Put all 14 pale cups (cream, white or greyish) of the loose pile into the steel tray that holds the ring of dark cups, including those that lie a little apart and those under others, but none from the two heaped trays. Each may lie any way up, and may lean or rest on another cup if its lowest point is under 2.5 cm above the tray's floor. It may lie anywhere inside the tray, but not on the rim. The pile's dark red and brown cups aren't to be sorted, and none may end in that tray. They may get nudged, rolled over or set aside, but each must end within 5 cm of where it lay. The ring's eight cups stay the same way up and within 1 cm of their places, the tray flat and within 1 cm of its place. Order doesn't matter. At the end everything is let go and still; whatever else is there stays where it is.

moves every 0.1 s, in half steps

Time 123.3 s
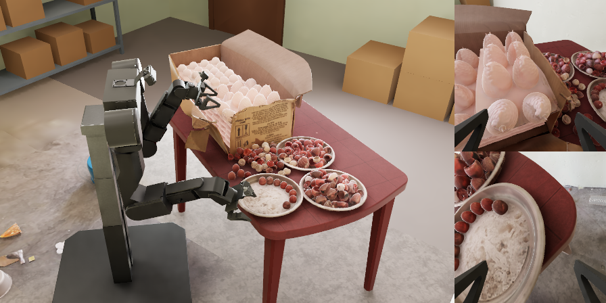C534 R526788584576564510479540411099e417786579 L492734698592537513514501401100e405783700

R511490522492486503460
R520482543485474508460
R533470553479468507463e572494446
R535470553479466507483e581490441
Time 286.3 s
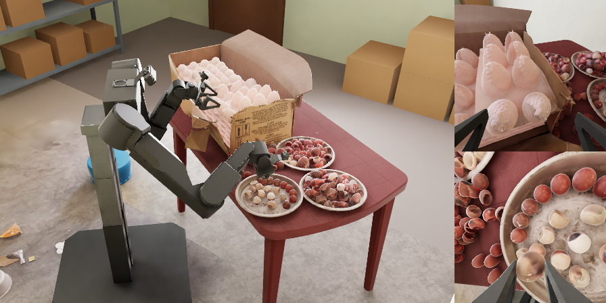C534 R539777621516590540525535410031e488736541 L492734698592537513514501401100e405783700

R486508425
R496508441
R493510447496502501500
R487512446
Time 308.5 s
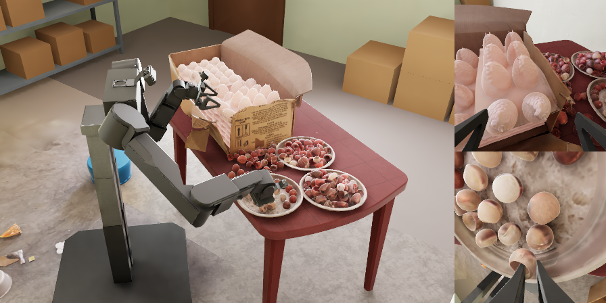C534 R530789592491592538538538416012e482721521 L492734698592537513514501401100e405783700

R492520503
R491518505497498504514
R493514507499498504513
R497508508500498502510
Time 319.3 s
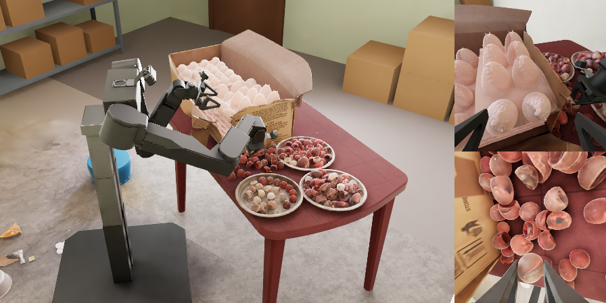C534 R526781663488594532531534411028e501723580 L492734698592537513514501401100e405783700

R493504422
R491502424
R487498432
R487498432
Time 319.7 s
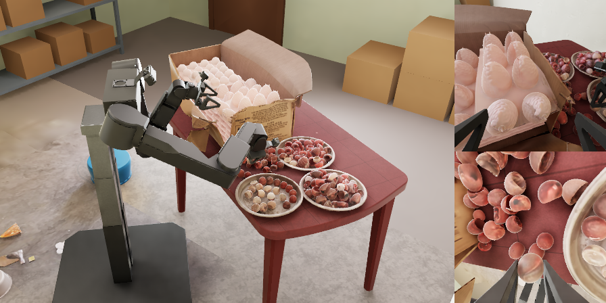C534 R526779648488594532530534411028e501723565 L492734698592537513514501401100e405783700

R490498430
R490498430
R490498430
R490500430
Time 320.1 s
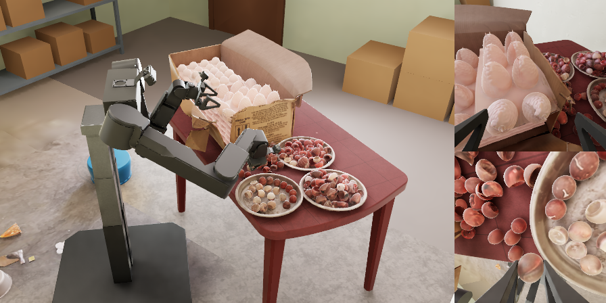C534 R526778633488594532530534411028e498721551 L492734698592537513514501401100e405783700

R490500430
R490500428
R490498428
R492500428
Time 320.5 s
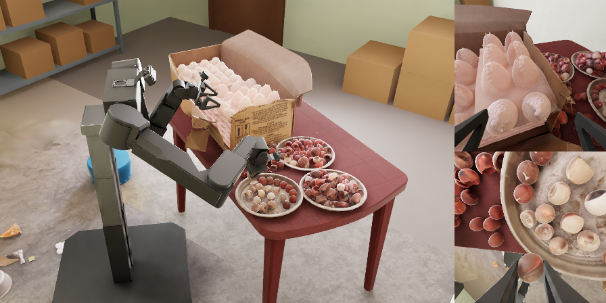C534 R525776619488594532530534411028e494719538 L492734698592537513514501401100e405783700

R492510428
R492522430e471488445
R491528434e474490452
R493546452
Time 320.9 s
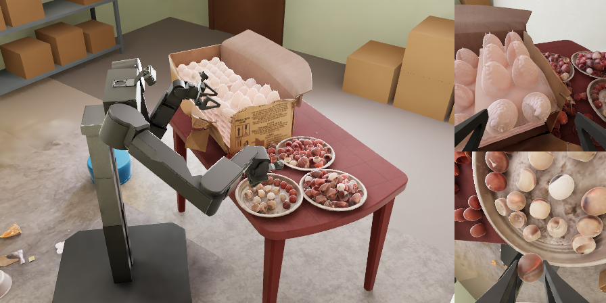C534 R525777607488594533530535411028e489717529 L492734698592537513514501401100e405783700

R493554481
R487562494
R491558493
R495546493
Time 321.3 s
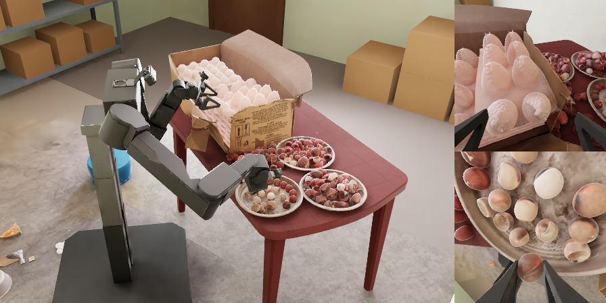C534 R525783604488594533530535411028e487719527 L492734698592537513514501401100e405783700

R492540497
R492536501
R492536503
R491536505
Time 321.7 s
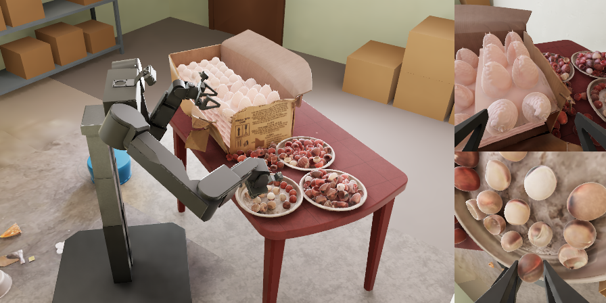C534 R525787602488594533529535411028e487721527 L492734698592537513514501401100e405783700

R491536507
R489534509
R488528510
R488522510
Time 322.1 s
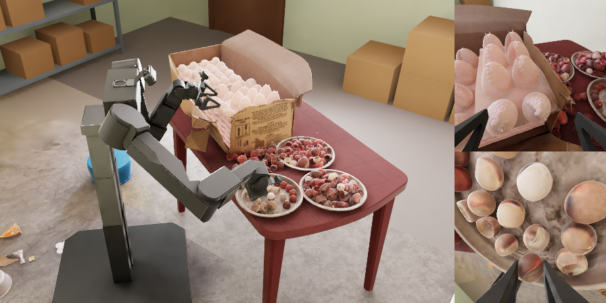C534 R525790602488594533529535411028e486722527 L492734698592537513514501401100e405783700

R490520511498496502514
R490518511498496502509
R491518509498498502505
R490518511
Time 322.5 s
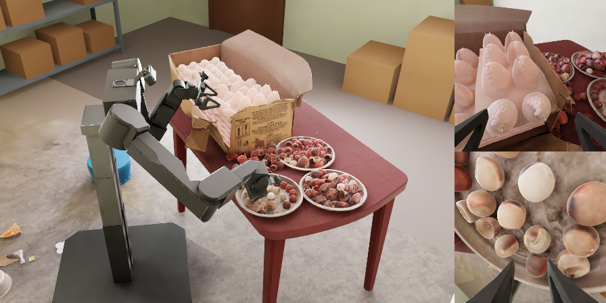C534 R525790602488594532530535411037e487722528 L492734698592537513514501401100e405783700

R491514509
R495510503
R500504498
hold
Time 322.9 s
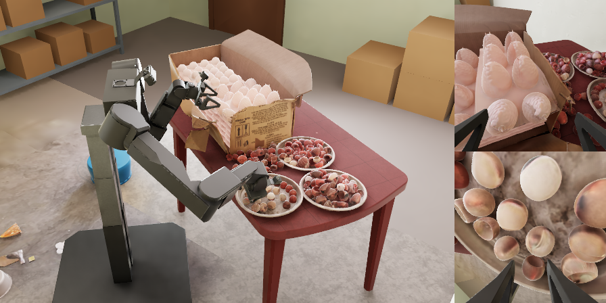C534 R524792603487594532530534411037e487723529 L492734698592537513514501401100e405783700

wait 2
R504476503
R512452504
R510424503
R508406503
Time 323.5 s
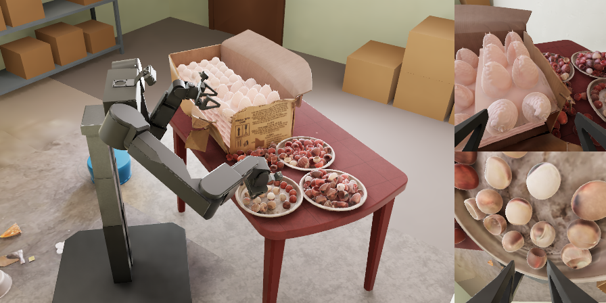C534 R524785604486594530530533410037e487719528 L492734698592537513514501401100e405783700

R477406489
R463404462
R452414451503500496525
R450422457505498495525
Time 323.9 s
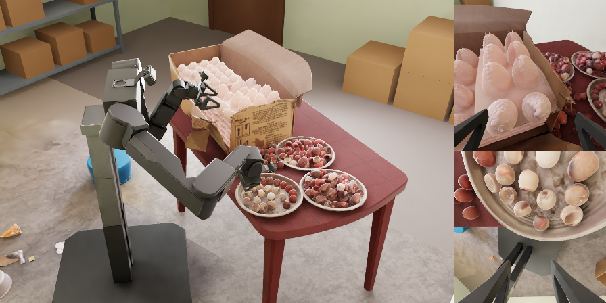C534 R518773599486594530529533410045e484713521 L492734698592537513514501401100e405783700

R467450477505498497515
R490470488
R506482497
R506482499
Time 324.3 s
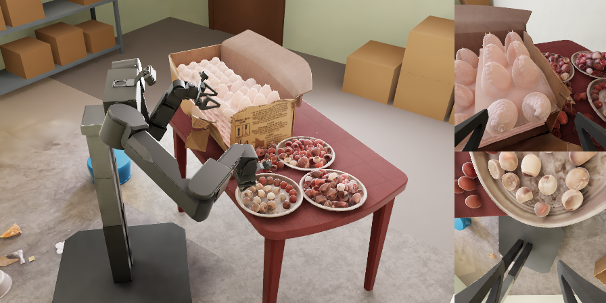C534 R513769596486594531531534411060e481711517 L492734698592537513514501401100e405783700

R506482499
R504486499
R503492496
R501498494
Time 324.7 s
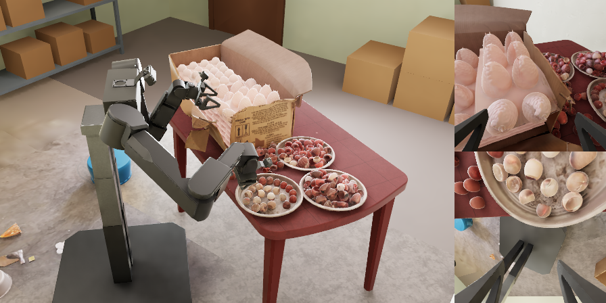C534 R513767596487594532531534411060e481710517 L492734698592537513514501401100e405783700

R501498496
hold
hold
hold
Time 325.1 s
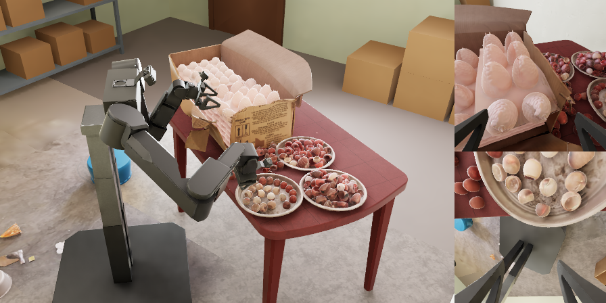C534 R513767596487594532531534411060e481710516 L492734698592537513514501401100e405783700

hold
hold
hold
hold
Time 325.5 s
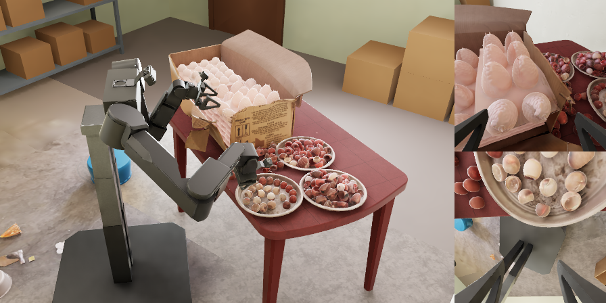C534 R513767596487594532531534411060e481710516 L492734698592537513514501401100e405783700

hold
hold
hold
hold
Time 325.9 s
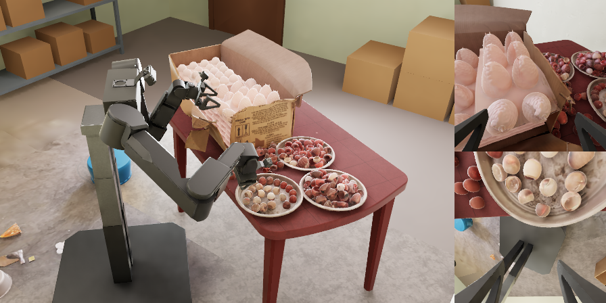C534 R513767596487594532531534411060e481710516 L492734698592537513514501401100e405783700

hold
hold
hold
hold
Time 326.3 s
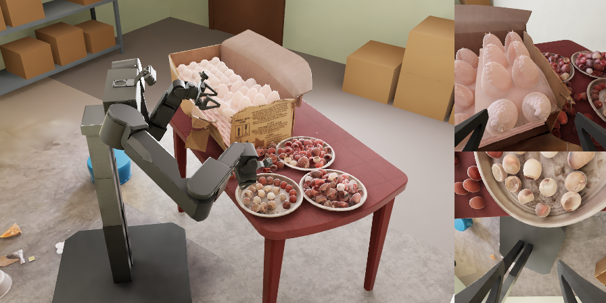C534 R513767596487594532531534411060e481710516 L492734698592537513514501401100e405783700

done
